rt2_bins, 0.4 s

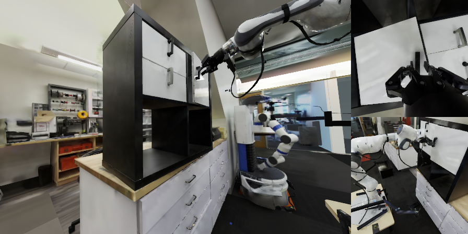R 648 -180 589, 92 -4 -39, 13 97 22, 43. Camera 391 519 265, 56 -82 5, -82 -57 -5

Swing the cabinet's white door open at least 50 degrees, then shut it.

0 130 128 126 128 128 127 132
